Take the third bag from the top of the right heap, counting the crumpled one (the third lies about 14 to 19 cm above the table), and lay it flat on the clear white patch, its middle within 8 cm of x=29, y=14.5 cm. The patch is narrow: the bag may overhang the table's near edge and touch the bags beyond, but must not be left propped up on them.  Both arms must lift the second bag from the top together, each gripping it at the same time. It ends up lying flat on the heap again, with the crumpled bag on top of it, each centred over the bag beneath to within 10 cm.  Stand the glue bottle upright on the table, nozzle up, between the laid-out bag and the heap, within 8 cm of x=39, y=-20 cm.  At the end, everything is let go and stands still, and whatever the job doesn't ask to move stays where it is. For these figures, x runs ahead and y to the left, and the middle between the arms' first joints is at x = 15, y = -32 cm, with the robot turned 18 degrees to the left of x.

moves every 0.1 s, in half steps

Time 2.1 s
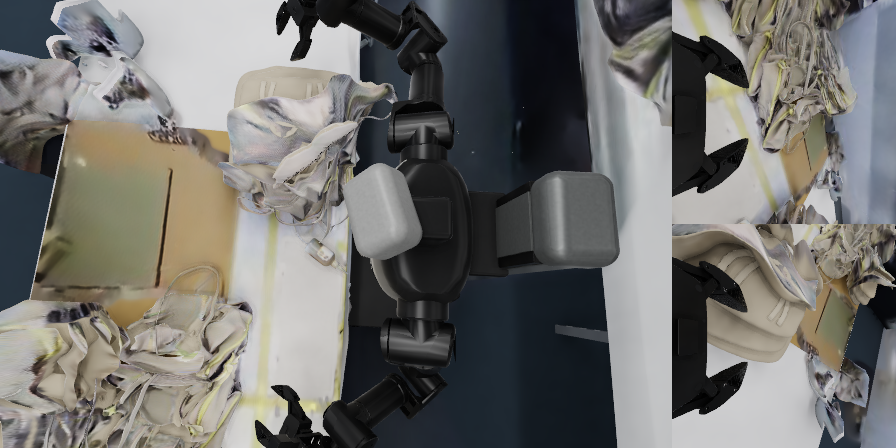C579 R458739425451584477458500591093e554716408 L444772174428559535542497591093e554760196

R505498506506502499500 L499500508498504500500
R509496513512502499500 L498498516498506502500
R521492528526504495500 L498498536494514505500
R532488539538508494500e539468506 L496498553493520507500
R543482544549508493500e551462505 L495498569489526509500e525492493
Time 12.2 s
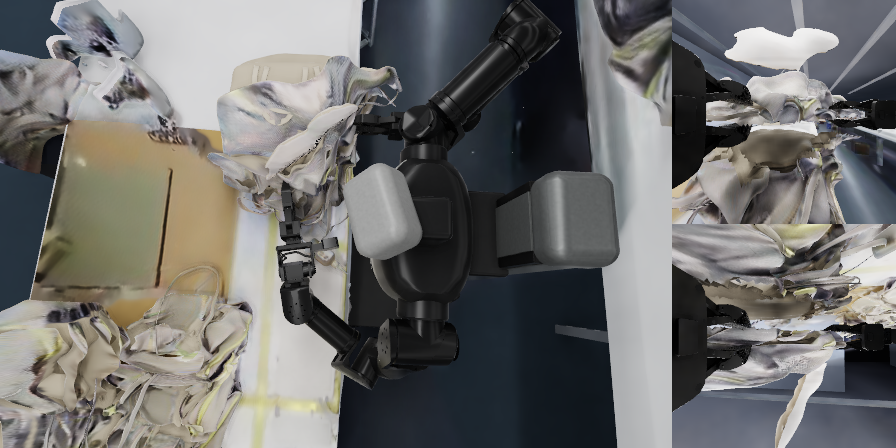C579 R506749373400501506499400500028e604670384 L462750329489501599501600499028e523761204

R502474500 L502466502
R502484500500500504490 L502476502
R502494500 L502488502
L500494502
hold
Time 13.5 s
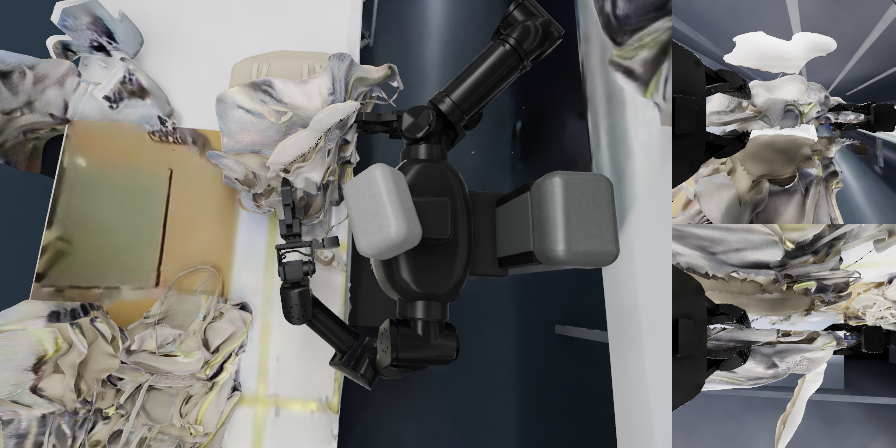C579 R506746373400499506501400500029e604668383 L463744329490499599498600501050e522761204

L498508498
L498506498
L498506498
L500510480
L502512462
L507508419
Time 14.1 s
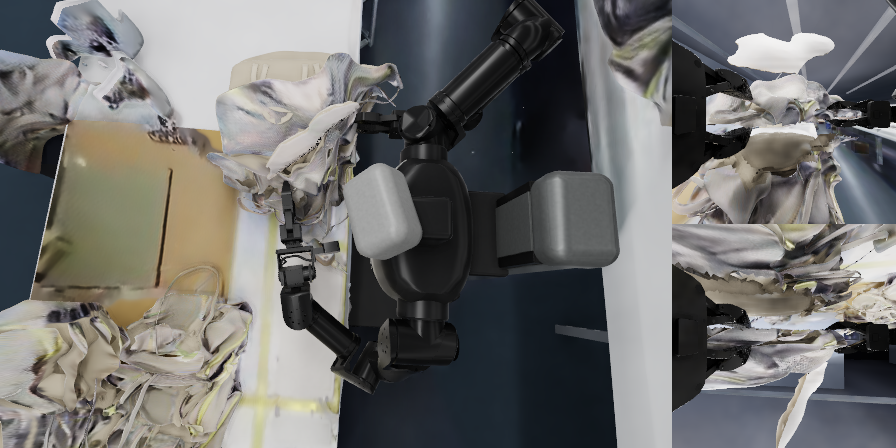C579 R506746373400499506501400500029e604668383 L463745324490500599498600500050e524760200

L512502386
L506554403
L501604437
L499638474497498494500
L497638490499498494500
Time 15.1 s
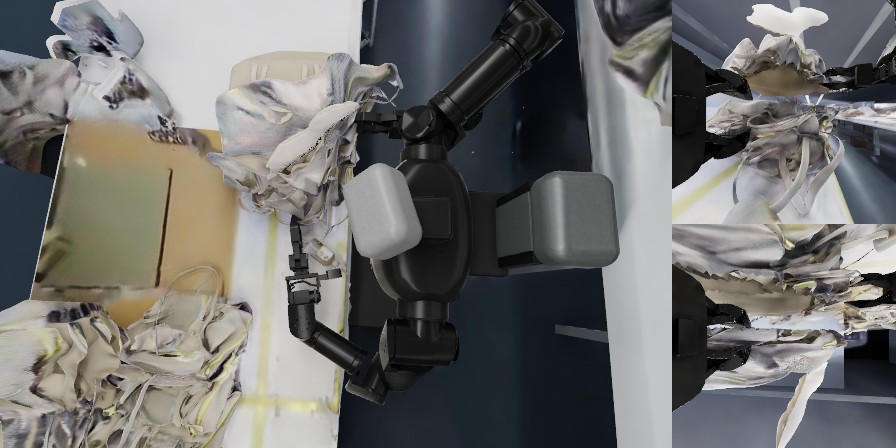C579 R506746373400498506502400500029e604668383 L464782309489500599499600500050e529759195

L498504504
hold
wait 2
L498498514
L497498526
L495500545
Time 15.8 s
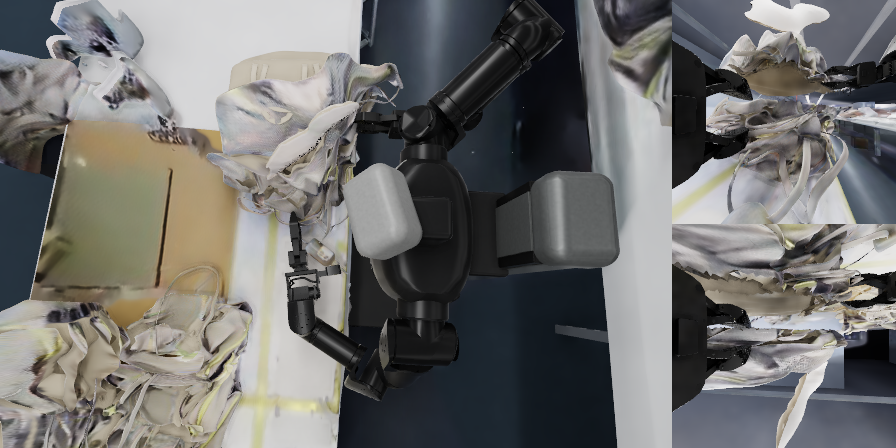C579 R506746373400498506502400500029e604668383 L464782313489500599499600500050e528760197

L494502557
L496494553
L497490543
L495490525
L498492514
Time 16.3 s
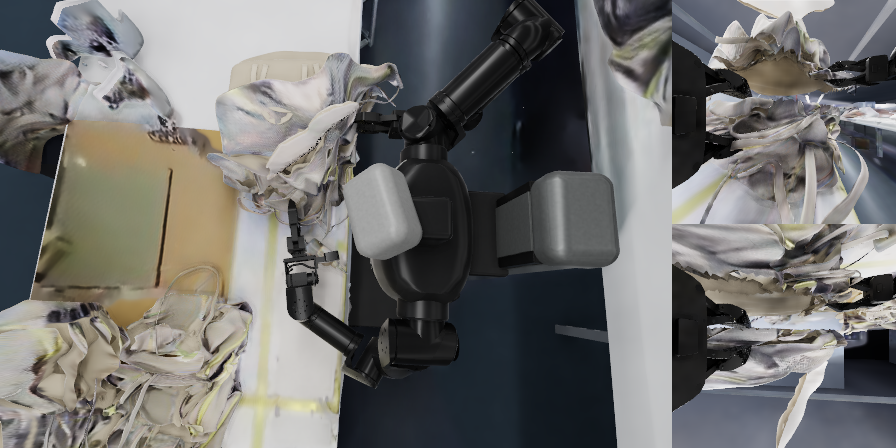C579 R506746373400498506502400500029e604668383 L463781323489500599499600500050e526762204

L499496506500500498460
L501498506500500498460
L500496504500500500460
L500494502500500500475e493496495
L500494502500500500475e493496493
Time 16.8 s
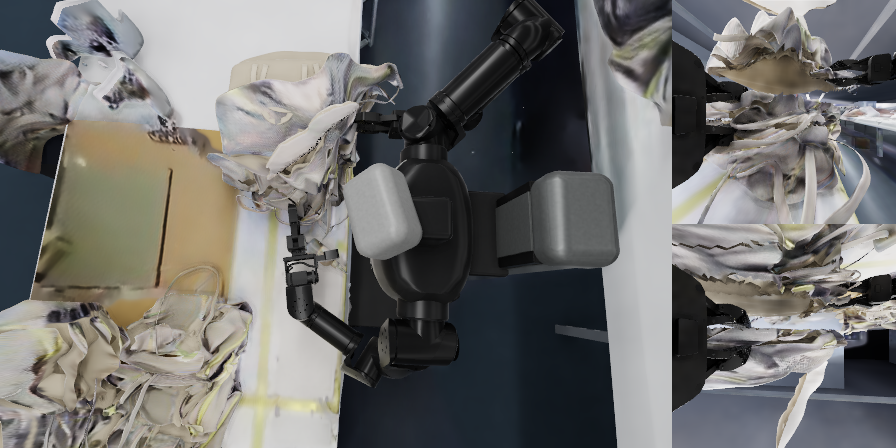C579 R506746373400498506502400500029e604668383 L462781324489501599500600499025e526762204

L500496500500502500475
hold
hold
hold
L501488492502498500490
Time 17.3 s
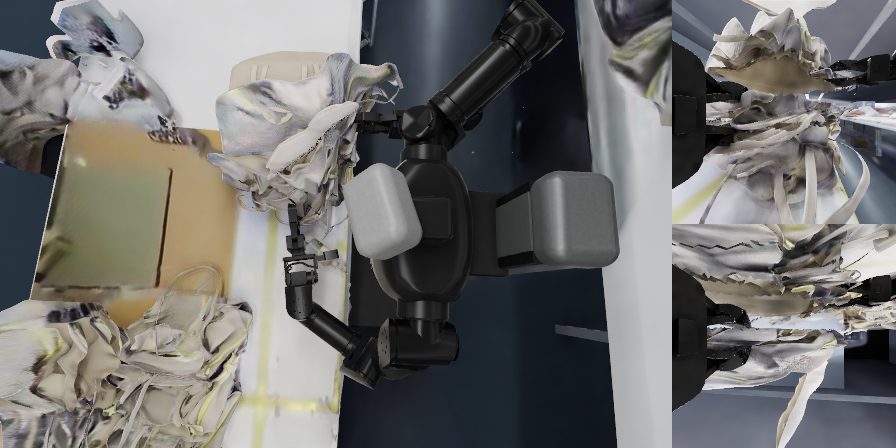C579 R506746373400498506502400500029e604668383 L463781324489501599500600499025e526761203

L500478482
L501470452504488502490
L502468425504478502490
L510478402502470500490
L513484394500466500490
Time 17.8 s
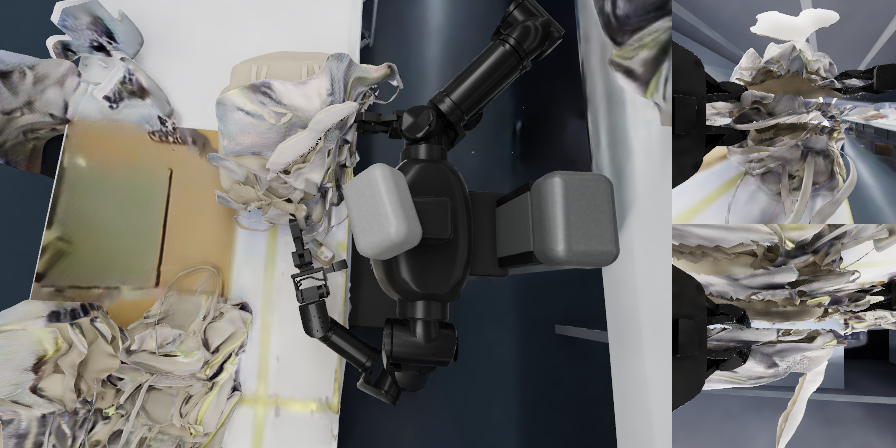C579 R506746373400498506502400500029e604668383 L463775308473499596499600501025e541759193

L514492390500464500490
L516496390502464500490
L520500389500464500490
L522498389500464498490
L526494387500466498490
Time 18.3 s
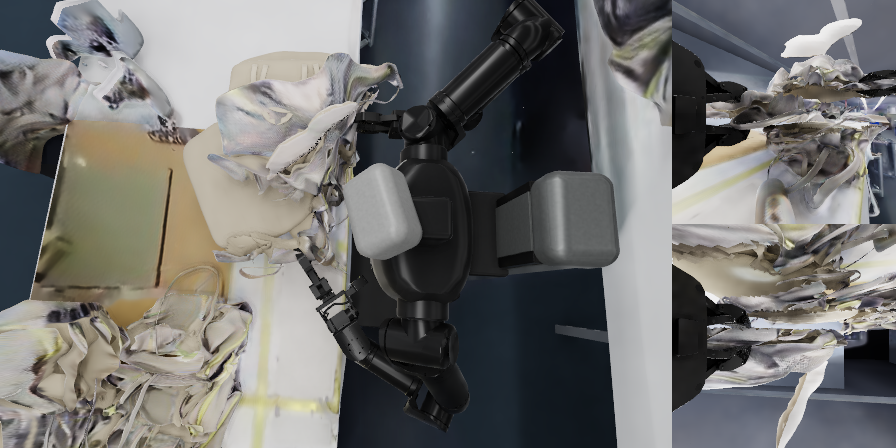C579 R506746373400498506502400500029e604668383 L467773280444498583499600502025e569746182

L526492387500466500490
L528492384498466500490
L530490384498468500490
Re507498491 L534486384500470500490e571414490
Re507498491 L533484382500470500490
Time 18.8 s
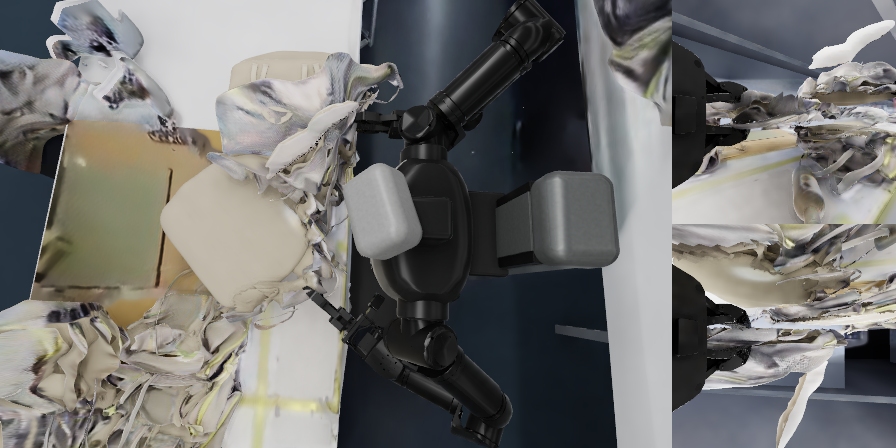C579 R506746373400498507502400500029e605668383 L474770251423498563498600502025e590727179

L536482383500470498490
L537482381498470498490
R500508498 L544480383498472500490
R500514498 L548482382498472500490
R500532500 L554484386498472500490
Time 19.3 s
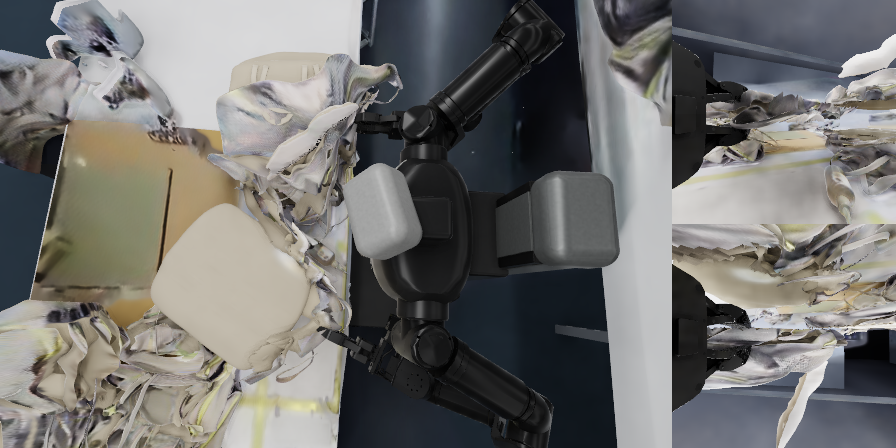C579 R506748373400498506502400499029e605671383 L484765222409498542498600501025e603707183

R500548500 L562486389498472498490
R502562500 L573490395498474498490
R502568498 L582492399498474498490
R500572498 L595496407500474498490
R498572498 L603500414498476498490
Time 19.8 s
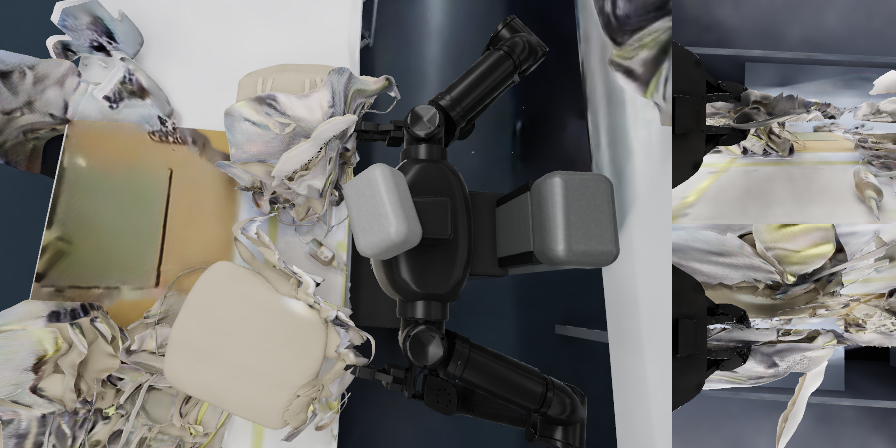C579 R507764373400499506501400499029e606687386 L504762197402498520498600501025e609691191

R498568498 L611506426498478498490e505450513
R500564498 L615510431500478498490e500460504
R500554496 L613536446502478496490
R500546496 L605556450500476498490
R498536496 L562592475500478500490
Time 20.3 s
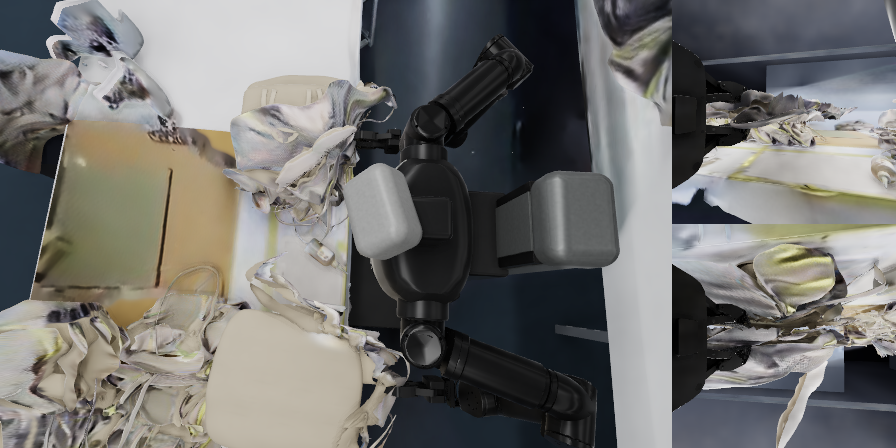C579 R507778373400499506501400499029e605700385 L530770182400498500498600500025e611689195

R498530498 L522620498500480500490e499608512
R500518498 L490636517502486500490e487628505
R500510498 L478638522502492502490
R500506498 L478632518500496502490
R500504498 L483622512
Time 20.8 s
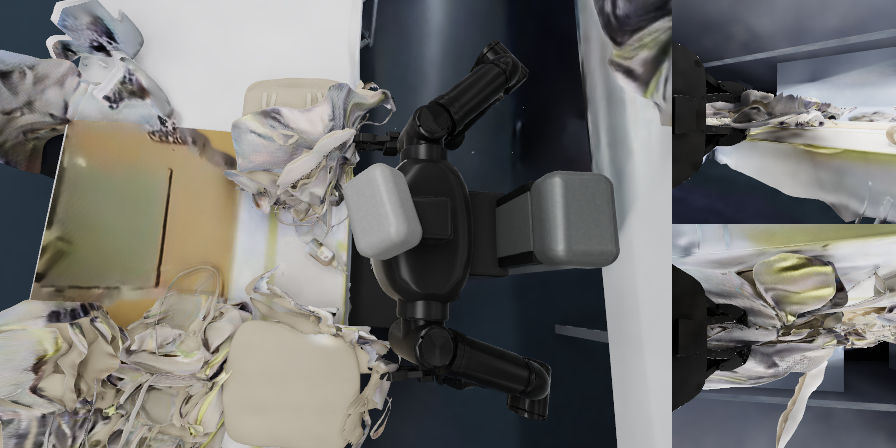C579 R507781373400498506502400499029e605704385 L529803184401499490499600500025e607718198

L491600507
L493582507500498500490
L494554505
L496534504e473534493
L496514502e485516490
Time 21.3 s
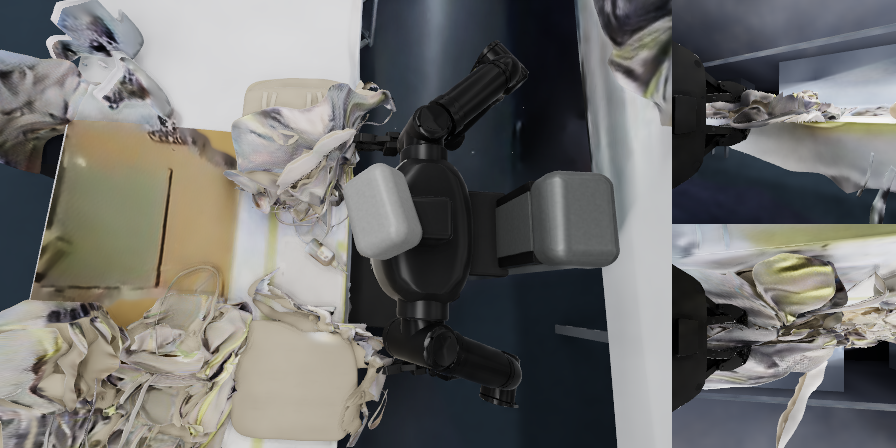C579 R507781373400498506502400499029e605704385 L528818185401498488498600500025e599733200

L498506502
hold
hold
R502500498500500498518 L500502502500502500526
R502500500500500498518 L500502502500502500526
R502500500500500500515 L500502502500502500523
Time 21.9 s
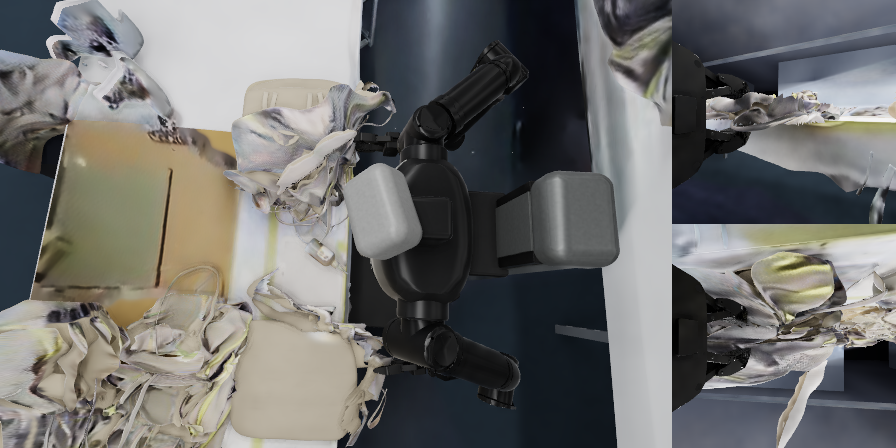C579 R507781373400498506502400500041e605704385 L528818185401498489498600500040e598734199

R502504502500502498506 L500500502500500500510
R502506502 L500500500
hold
hold
hold
R508502501 L516500502500500496500
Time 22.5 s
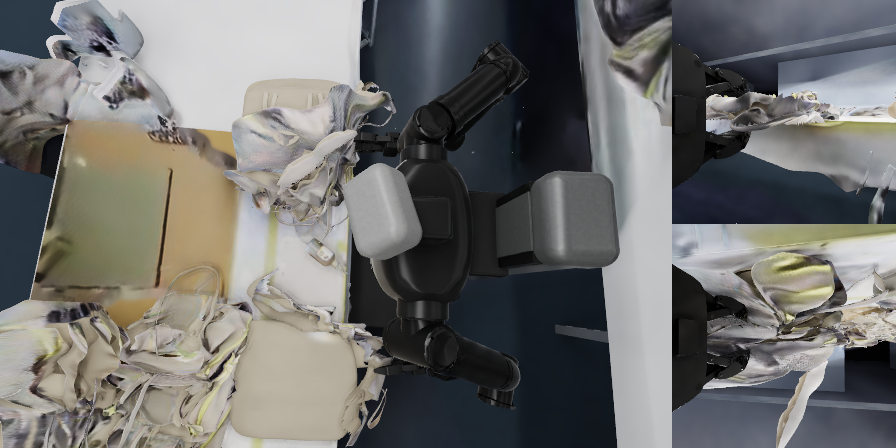C579 R507781373400498507502400500046e605704384 L528818185401498489498600500050e599732199

R514502500 L535500504499500492500
R532500499 L559468508499500488500
R548500497 L571436508500500484500
R558504496 L543408529503510490500
R558504496 L505396550506522495500
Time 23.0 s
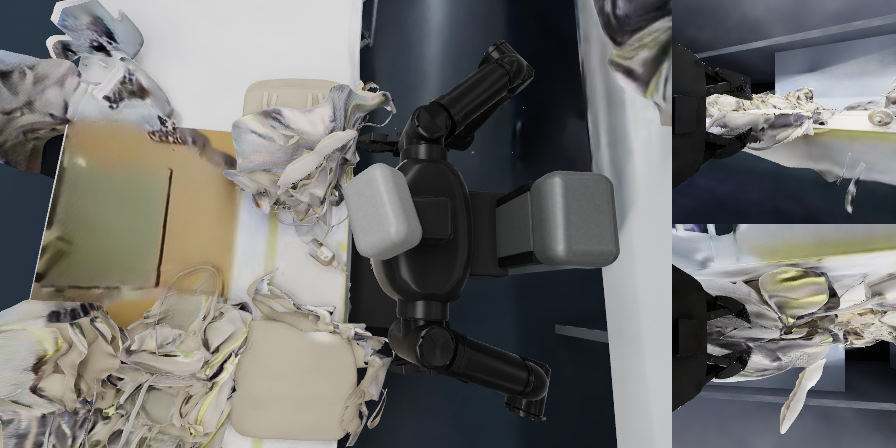C579 R517781373400498507502400500046e607701383 L539805190400508494508600501050e607716197

R550504495 L478406571510532501500
R542502495 L475422583514538498500
R526500497 L470438596514540498500
R516502498 L468446598514540498500
R508500497 L457456601510538499500
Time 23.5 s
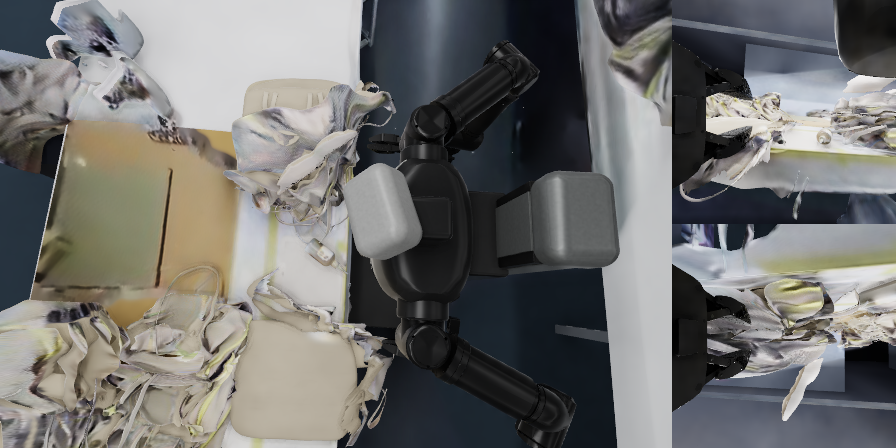C579 R524782372400499507501400500046e608700381 L533789210403508524510599508050e607700187

R504500498e510500485 L447462604504538500500
Re512500483 L435472604498534500500
L428480600494532503500
L420488599489528505540
L414494596485526506540
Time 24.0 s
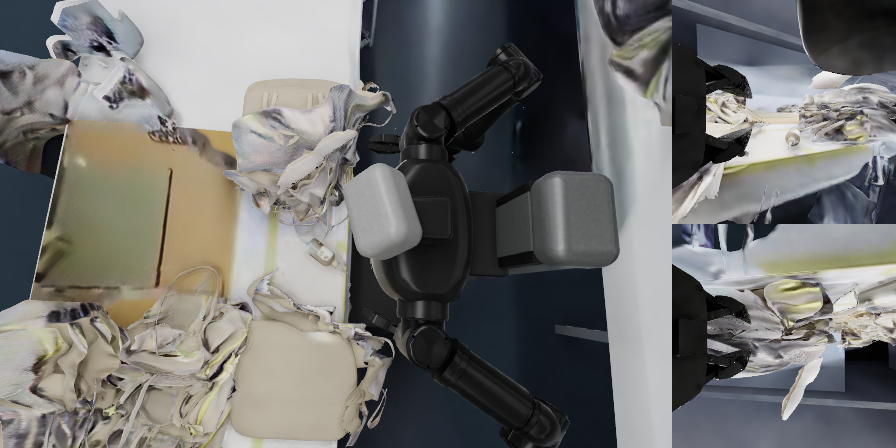C579 R524782372400499507501400500046e610700379 L515786238416512553513599498066e602702180

L413498592481524506534e474552481
L413502588477526507516
L424506581471532507506
Re509500487 L431508572465538510500
Re510500485 L444512560459542510500
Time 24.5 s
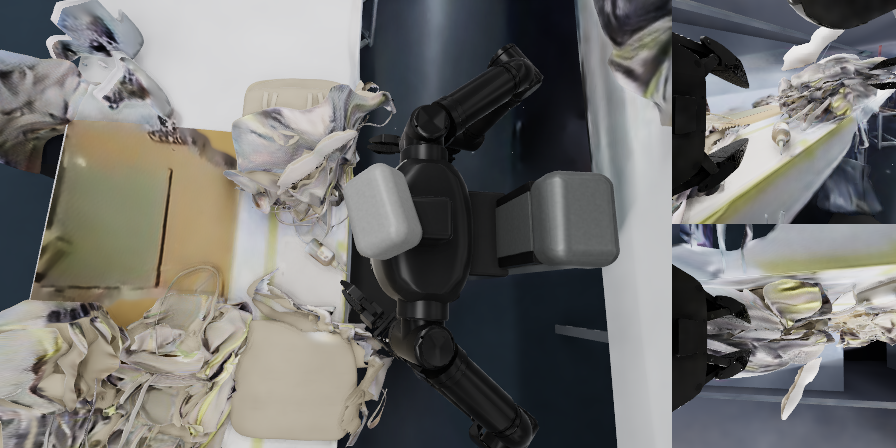C579 R524782372400499506501400500046e610699378 L499789257431524568507596472092e594714174

L451514554455546511500
L463514544453550511500
L468512538451550513500
L473514529451552513500
L479514528451554511500
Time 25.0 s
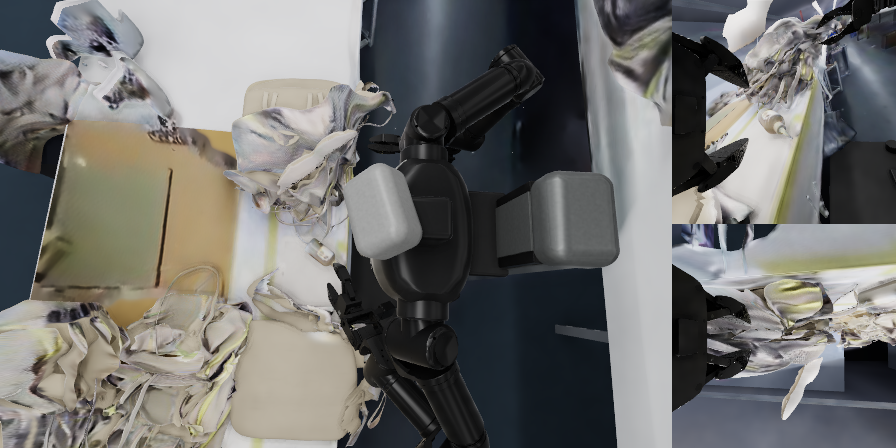C579 R524782372400499507501400500046e611699378 L492796267460552575481575437092e570723161

L482514522453550511500
L486510520457546511500
Re507502487 L490508515465538508500
Re509502487 L487504513473532509500
L491502511485520506500
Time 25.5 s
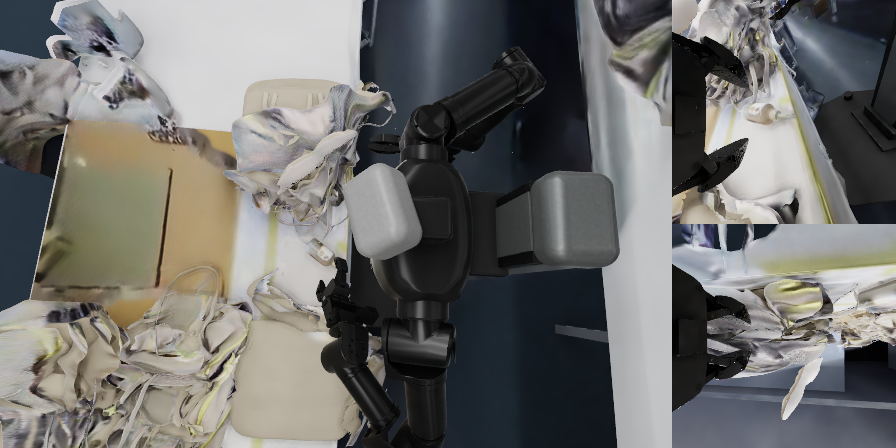C579 R524782372400499507501400500046e612699376 L490801270483577561450546427092e543735162

L493500509490512503500
L496500504494506501500
L496498504
hold
hold
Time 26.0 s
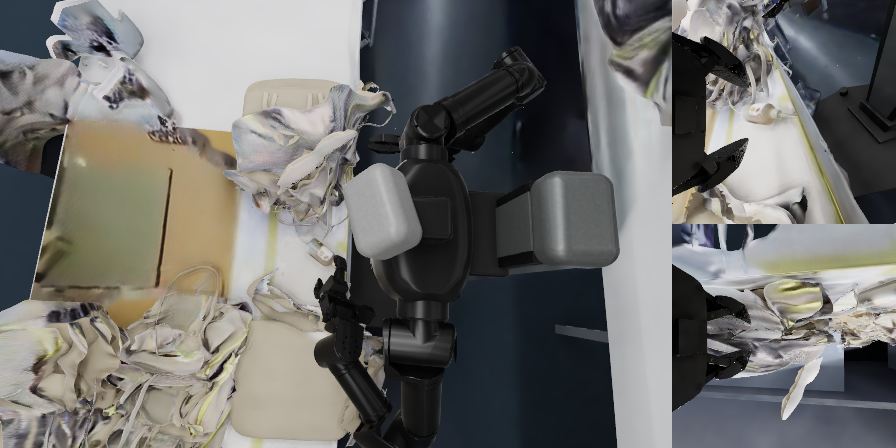C579 R524782372400499507501400500046e612699376 L490801271485579559446544428092e539738165

hold
L499512506
L496522515502502502500
L494542533
L493556543
L495552547
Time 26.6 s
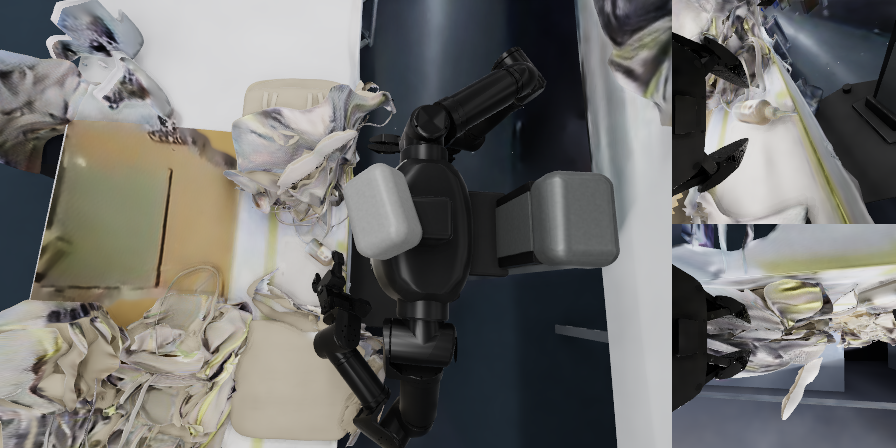C579 R524782372400499507501400500046e612699376 L488809276484579559445543428092e539744170

L496542541
L497528526500502498460
L500518516500502498460
L497508508500502500460
L500502504502500500470
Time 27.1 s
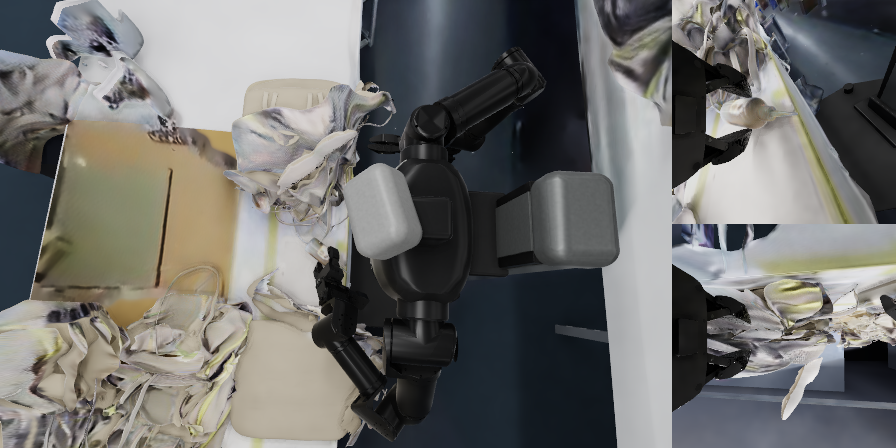C579 R524782372400499507501400500046e612699376 L487816282485579560445544429059e537749176

L500500502502500500483
L500500500500500500483
L500500498500500500483
hold
L498484498500498498490
L498468498500496496490
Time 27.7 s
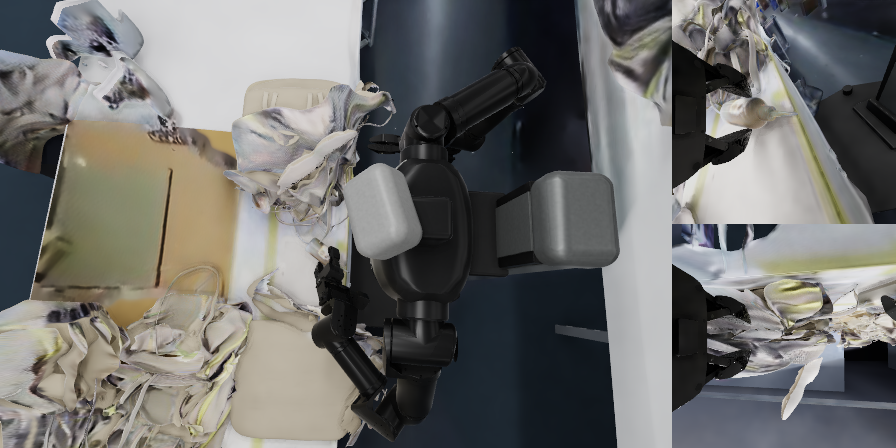C579 R524782372400499507501400500046e612699376 L488814282486579559446545428059e537749176

L490452499504482477490
L486444500506470461490
L473454495507462453490
L475466493506460447490
L477478492506458443490
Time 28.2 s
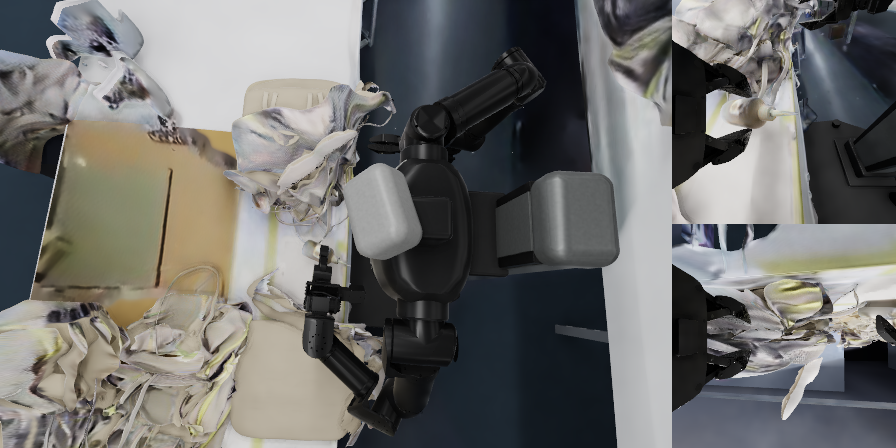C579 R524782372400499507501400500046e612699376 L486803281501579562490562422059e535751179

L479482494506458443490
L481484494506458443490
L481486494508458443490
L483488494508456441490
L485490492506456441490
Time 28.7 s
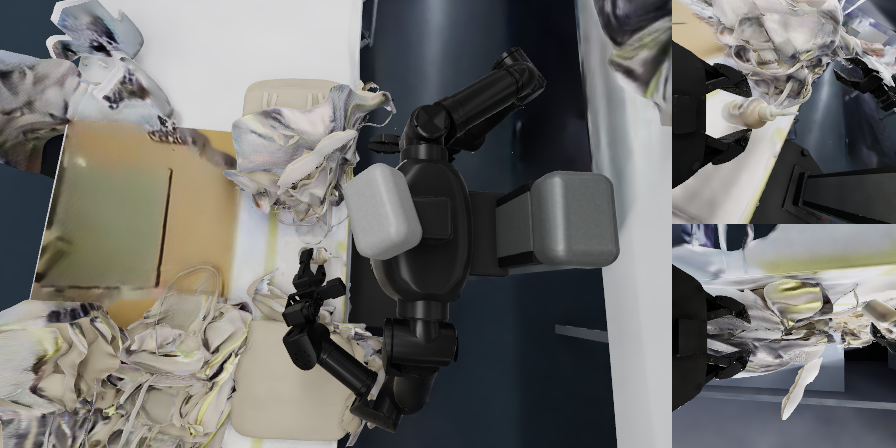C579 R524782372400499507501400500046e612699376 L482799280515571569546557432059e535752181

L485490494508458441490
L483492496508458441490
L481498494506458443490
L483498496508460445490
L485508496507464451490
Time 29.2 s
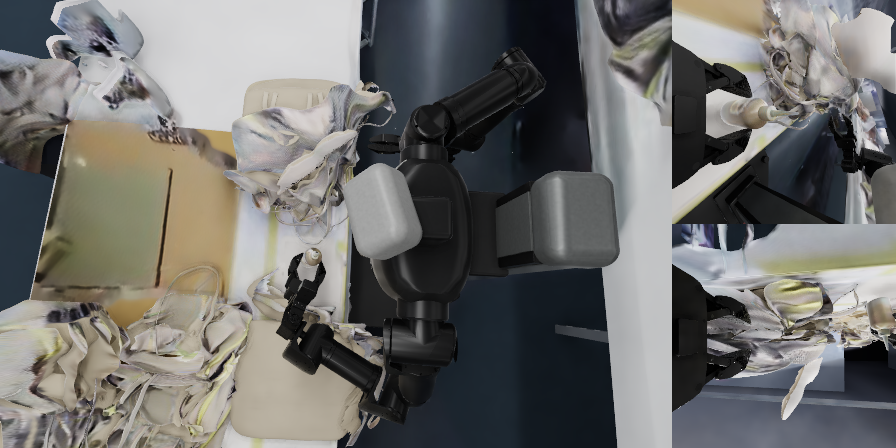C579 R524782372400499507501400500046e612699376 L478798278521555581591520463059e540755185

L487518495505468455490
L492528497505478467490e515514527
L494534497504486479490e511514525
L496528500503492490490
L498520500502496496490
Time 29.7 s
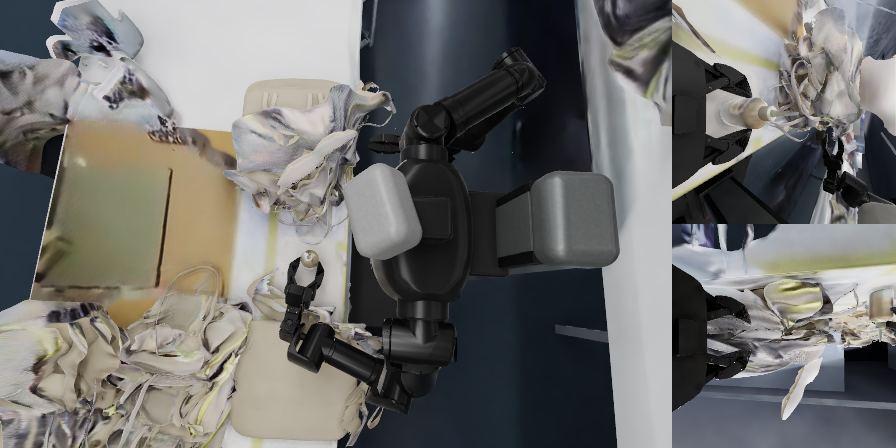C579 R524782372400499507501400500046e612699376 L476805277520549585597500477059e542758189

L498508502
hold
hold
hold
L500500502500500500524
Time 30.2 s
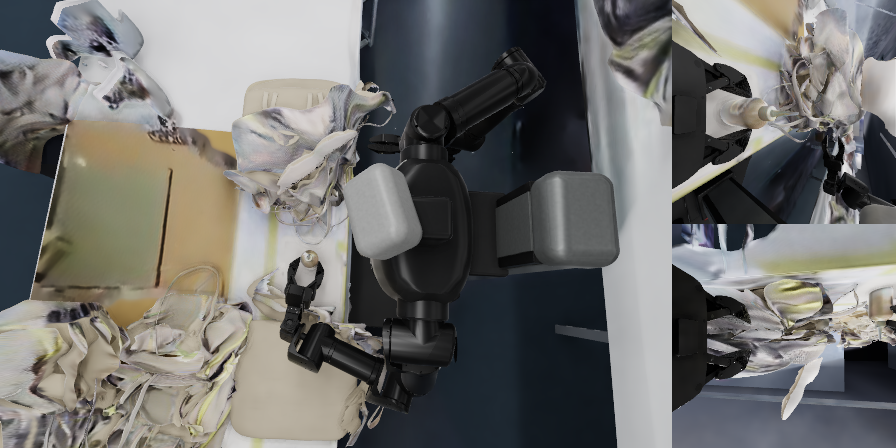C579 R524782372400499507501400500046e612699376 L476806277519549585598500478060e542758190

L500500500500500500524
L500500500500500500521
L500500500500500500510
hold
hold
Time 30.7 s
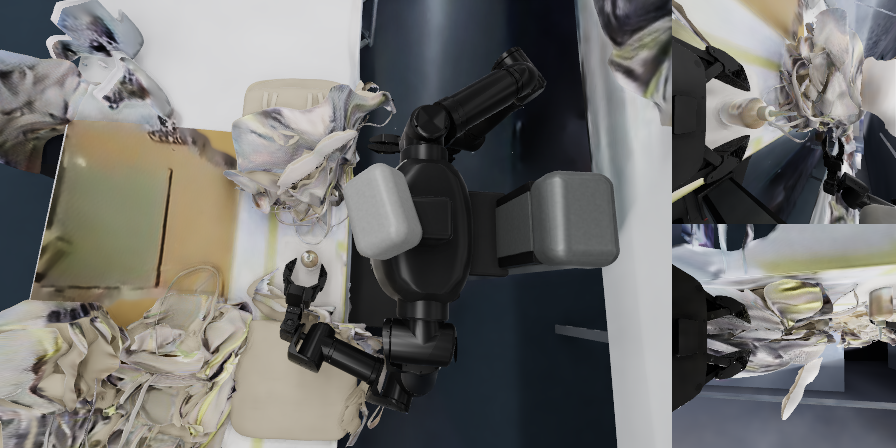C579 R524782372400499507501400500046e612699376 L476805277519548585598500478083e542758189

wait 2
L497494490
L496488478
L489468451
L486454429
L482442424
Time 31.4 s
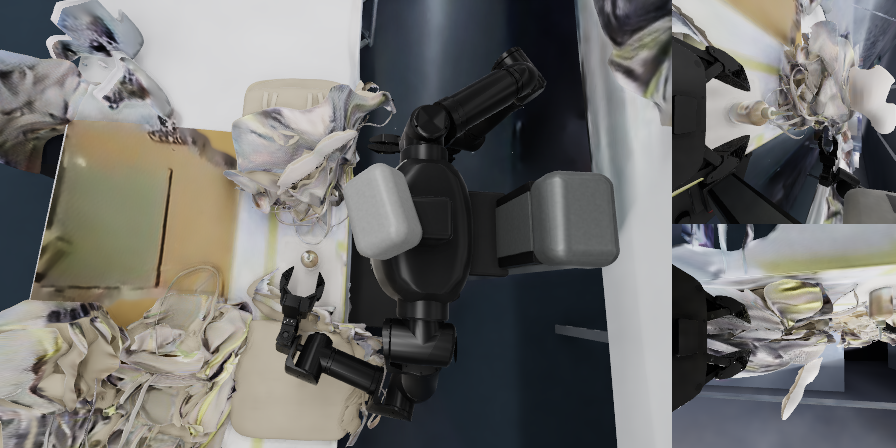C579 R524782372400499507501400500046e612699376 L474798268520548586597500478083e542756185

L484438429
L489450451
L493468469
L498486486
L499496492e497490486
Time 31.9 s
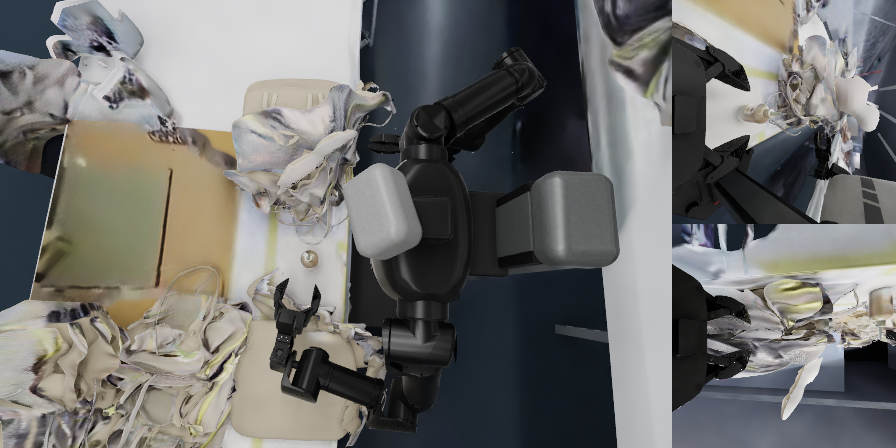C579 R524782372400499507501400500046e612699376 L472789260519548585598501478083e542752180

Le497492488
L502502498
hold
hold
hold
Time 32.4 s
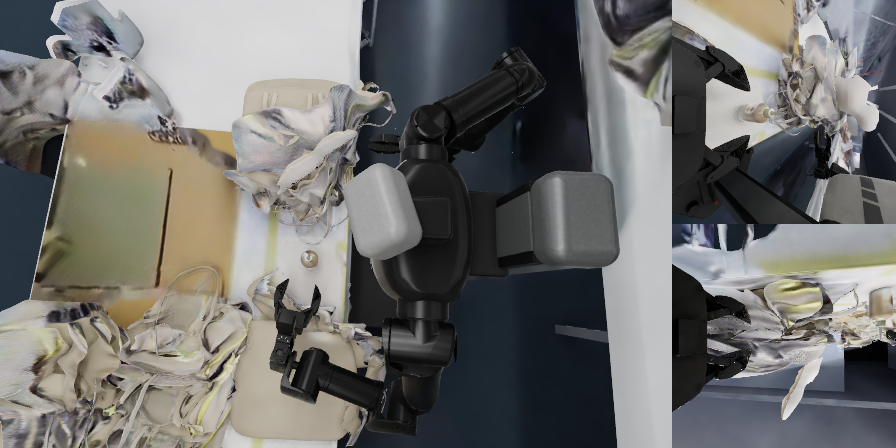C579 R524782372400499507501400500046e612699376 L472789259519548585598500478083e542751179

hold
hold
hold
hold
hold
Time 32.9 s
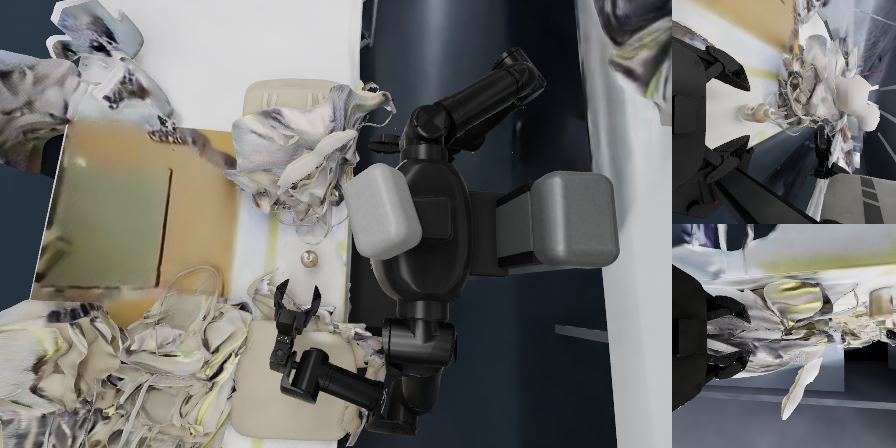C579 R524782372400499507501400500046e612699376 L472789259519548585598500478083e542751179

hold
hold
hold
hold
hold
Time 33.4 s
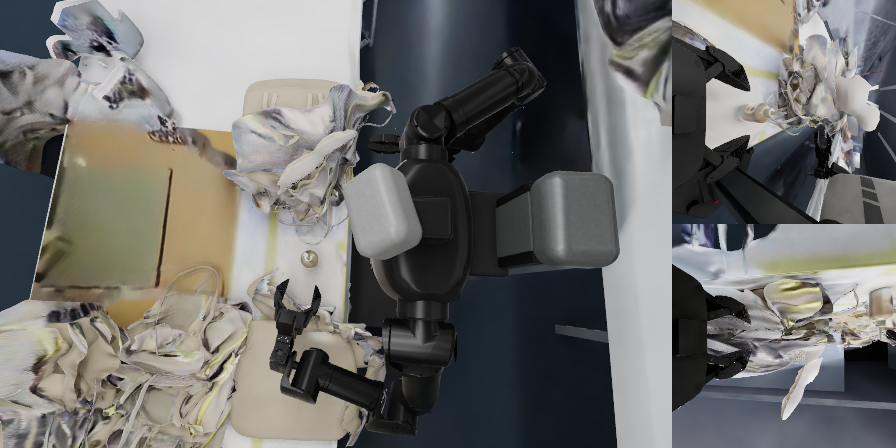C579 R524782372400499507501400500046e612699376 L472789259519548585598500478083e542751179

done
